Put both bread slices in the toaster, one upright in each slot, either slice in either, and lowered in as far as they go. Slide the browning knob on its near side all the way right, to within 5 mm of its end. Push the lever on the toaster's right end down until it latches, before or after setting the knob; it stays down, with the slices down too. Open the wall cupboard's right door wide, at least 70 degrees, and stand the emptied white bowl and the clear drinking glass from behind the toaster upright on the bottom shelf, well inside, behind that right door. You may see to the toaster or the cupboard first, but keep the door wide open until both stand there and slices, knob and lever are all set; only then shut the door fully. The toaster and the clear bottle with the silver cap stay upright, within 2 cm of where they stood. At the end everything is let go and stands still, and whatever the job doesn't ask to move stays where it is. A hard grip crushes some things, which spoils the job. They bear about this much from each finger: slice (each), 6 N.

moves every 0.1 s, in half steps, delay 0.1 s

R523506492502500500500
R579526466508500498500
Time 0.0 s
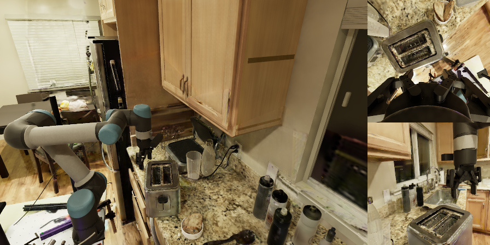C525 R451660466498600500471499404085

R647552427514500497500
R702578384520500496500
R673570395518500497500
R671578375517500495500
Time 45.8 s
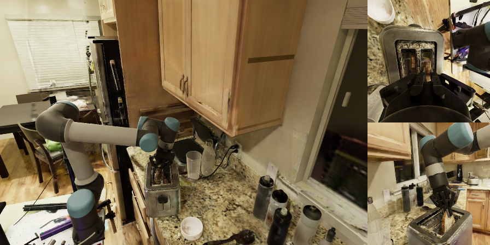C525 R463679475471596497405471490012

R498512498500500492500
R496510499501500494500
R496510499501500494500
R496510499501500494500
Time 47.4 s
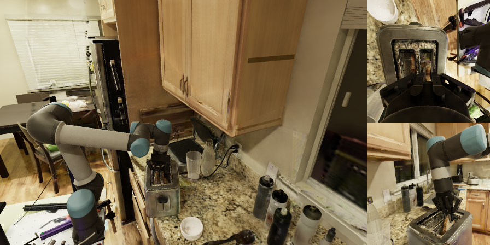C525 R461683475482598498402482489012

hold
hold
hold
hold
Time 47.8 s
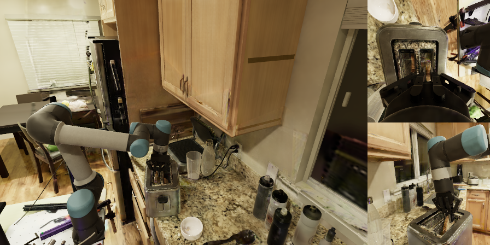C525 R461683475483598498402482489012

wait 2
R500498500500500500506
R500498500500500500506
R500498500500500500506
R500500500500500500506
hold
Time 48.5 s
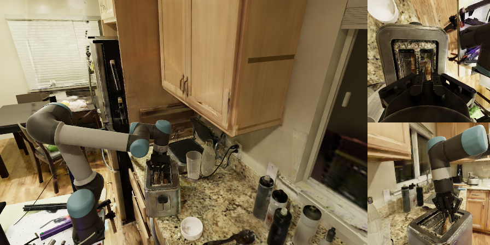C525 R461683475483598498402482489016

hold
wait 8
R502488498
R504476497
R506464497
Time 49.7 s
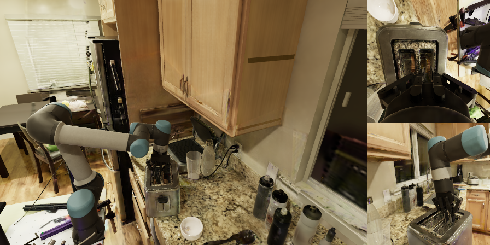C525 R461683475483598498402482489018

R507456497
R507452497
R507450497
R507450495
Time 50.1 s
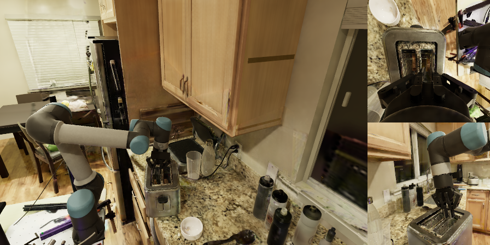C525 R462679475483598498402483489018

R507456495
R506468497
R504480497
R502488498
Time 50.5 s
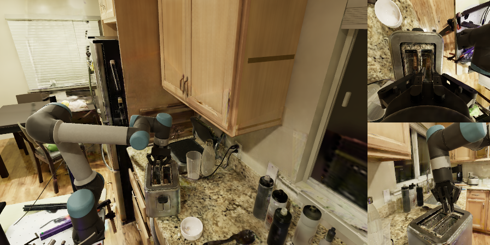C525 R463673474483598499402483489018

R500494498
R500496498
hold
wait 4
R503502493502500500500
